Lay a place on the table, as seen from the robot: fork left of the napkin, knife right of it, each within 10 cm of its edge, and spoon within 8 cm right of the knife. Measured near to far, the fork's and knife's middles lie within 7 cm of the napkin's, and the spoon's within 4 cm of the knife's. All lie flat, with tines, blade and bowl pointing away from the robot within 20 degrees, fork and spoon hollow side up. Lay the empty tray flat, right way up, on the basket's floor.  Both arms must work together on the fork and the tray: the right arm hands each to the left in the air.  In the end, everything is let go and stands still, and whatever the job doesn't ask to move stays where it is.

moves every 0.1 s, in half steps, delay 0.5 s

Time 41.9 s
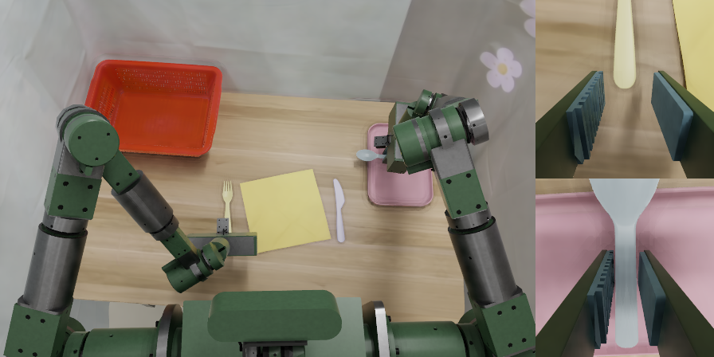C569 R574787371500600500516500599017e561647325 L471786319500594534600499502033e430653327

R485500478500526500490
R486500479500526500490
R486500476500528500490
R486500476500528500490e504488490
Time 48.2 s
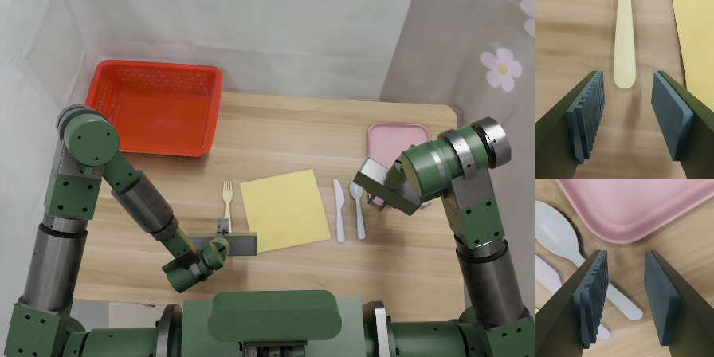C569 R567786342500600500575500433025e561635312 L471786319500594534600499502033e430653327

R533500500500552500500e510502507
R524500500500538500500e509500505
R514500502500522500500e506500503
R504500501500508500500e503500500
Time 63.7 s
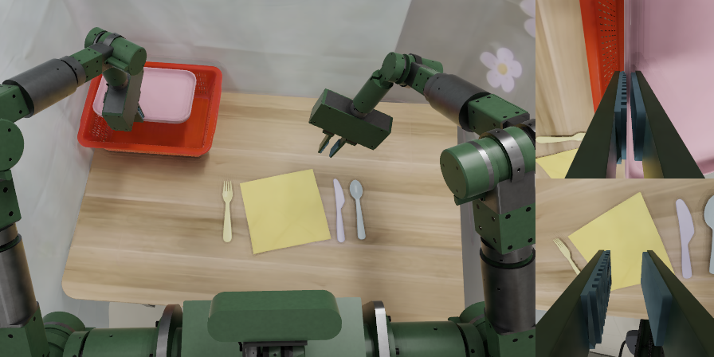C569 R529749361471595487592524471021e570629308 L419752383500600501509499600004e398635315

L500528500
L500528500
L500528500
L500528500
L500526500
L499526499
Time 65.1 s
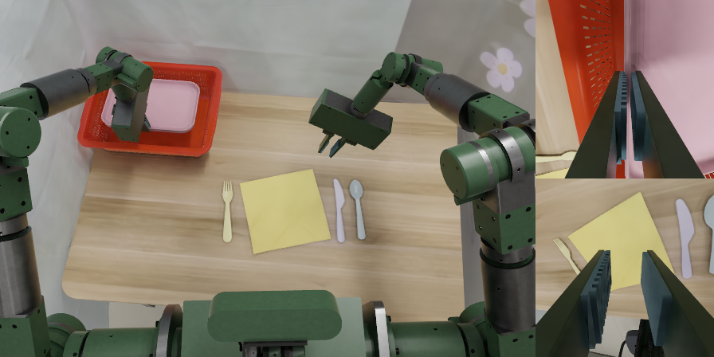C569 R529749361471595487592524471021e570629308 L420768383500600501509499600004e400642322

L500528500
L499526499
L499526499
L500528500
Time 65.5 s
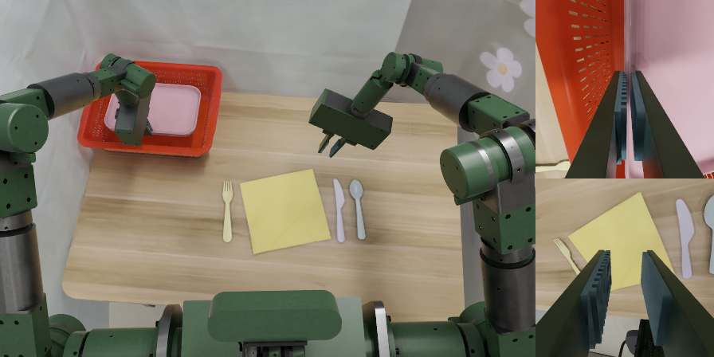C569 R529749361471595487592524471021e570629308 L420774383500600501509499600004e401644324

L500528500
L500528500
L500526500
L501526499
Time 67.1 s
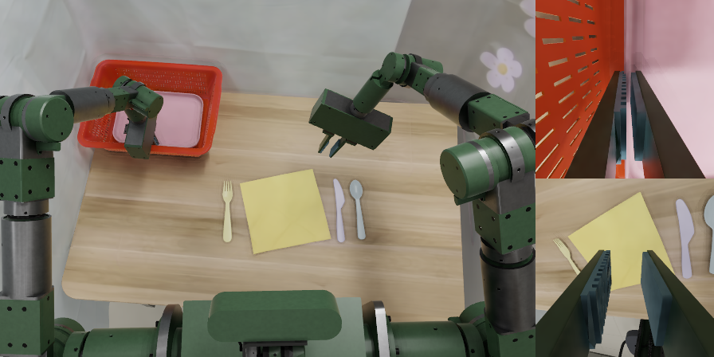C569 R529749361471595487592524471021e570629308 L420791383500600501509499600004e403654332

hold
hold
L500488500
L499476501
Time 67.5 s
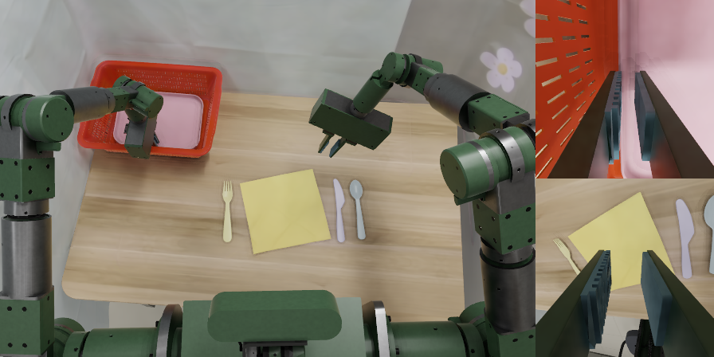C569 R529749361471595487592524471021e570629308 L420791383500600501509499600009e403654332

L499472501
L500472500
L501472501
L501472501
L500472500
L500472500
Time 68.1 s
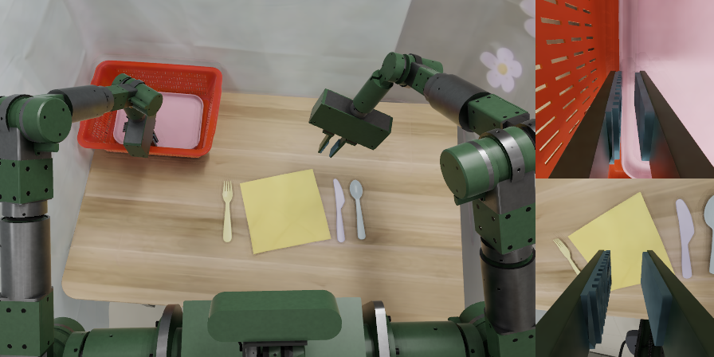C569 R529749361471595487592524471021e570629308 L419788383500600501509499600009e403652330

L500472500e507482487
L500472500e508482486
L500472500
L500472500
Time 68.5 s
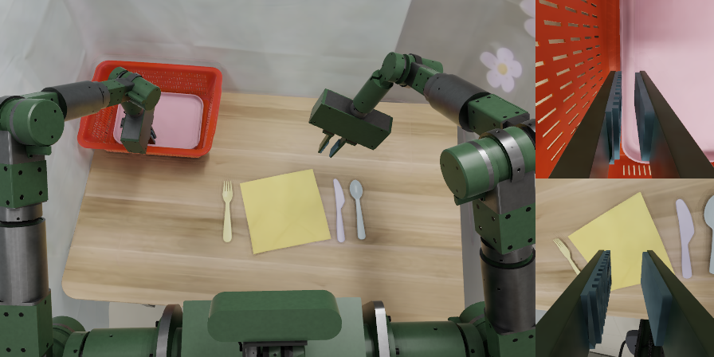C569 R529749361471595487592524471021e570629308 L419782383500600501509499600009e402649328

L500470500500500500507
L501472501500500500507
L500472500500500500515
L500472500501500499512
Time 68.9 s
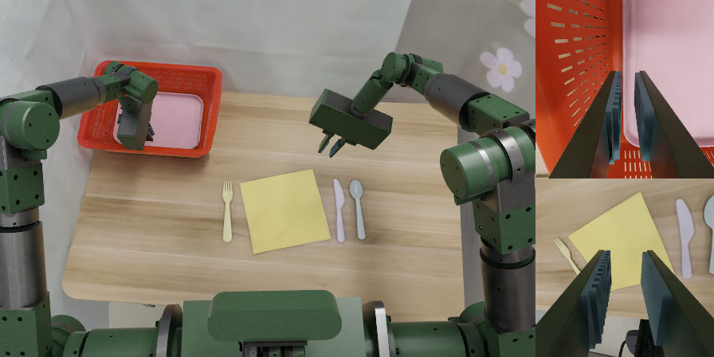C569 R529749361471595487592524471021e570629308 L419776383500600501509499600009e402645325

L500472500501500499515
L500472500500500500512
L500484500
L501496501
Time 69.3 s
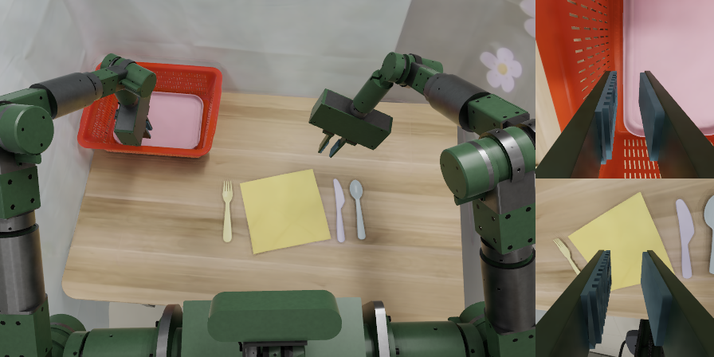C569 R529749361471595487592524471021e570629308 L419770383499600501509499600025e402642322

hold
hold
hold
hold
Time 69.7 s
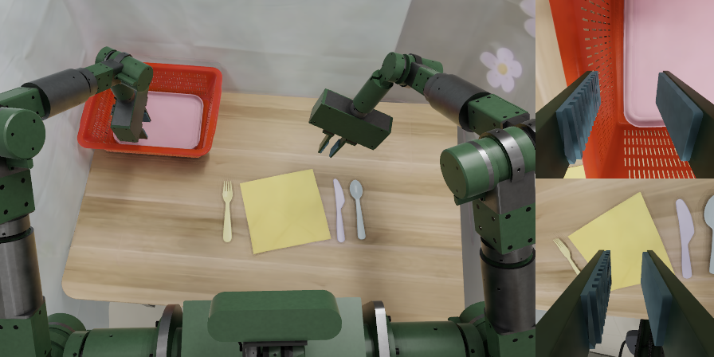C569 R529749361471595487592524471021e570629308 L419765383500600501509499600039e401640320

hold
hold
hold
hold
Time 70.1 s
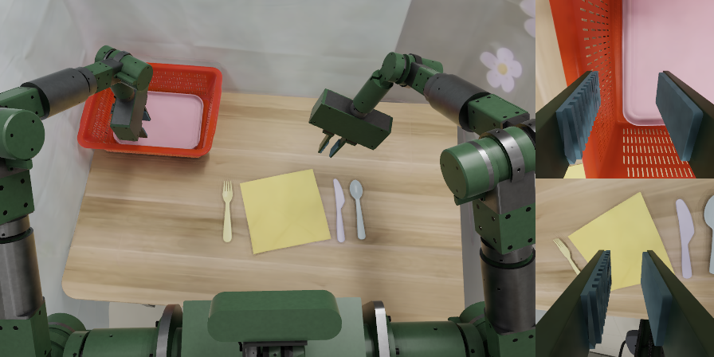C569 R529749361471595487592524471021e570629308 L419765383500600501509499600039e401640320

hold
hold
hold
hold
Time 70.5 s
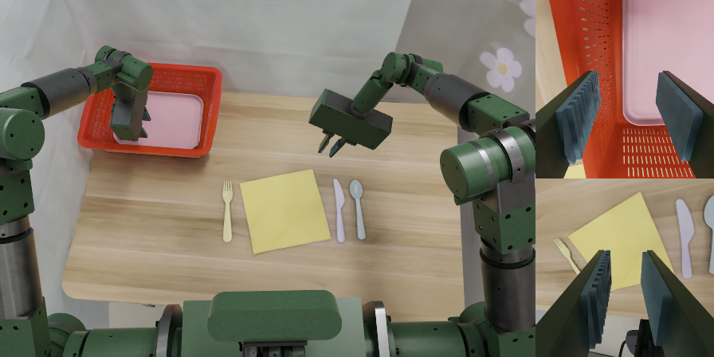C569 R529749361471595487592524471021e570629308 L419765383500600501509499600039e401640320

done
